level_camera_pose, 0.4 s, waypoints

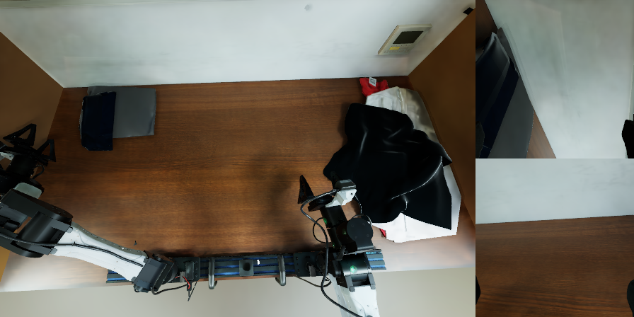R 236 610 180, -19 10 98, 97 14 18, 98. L -653 629 330, 12 7 99, 22 -98 5, 97. Camera 795, 0 93 37, 100 0 0
R559653295481510598597514518098 L337657333512507599522402505097

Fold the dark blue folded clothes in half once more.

L337662332512509599519402506098
